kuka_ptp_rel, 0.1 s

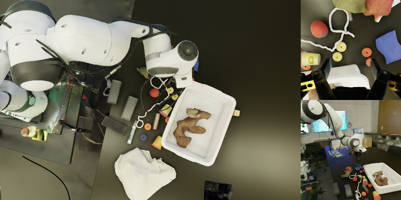R joints 25 44 -5 -95 6 138 40, 632 238 142, -2 1 -100, 40 92 0, 76. Camera 568 -47 1139, -3 15 -99, 98 18 0

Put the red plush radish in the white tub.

PTP_REL {A1 3.24, A2 0.25, A3 -0.77, A4 -0.67, A5 1.25, A6 0.99, A7 7.84}
GRIP(75.6)
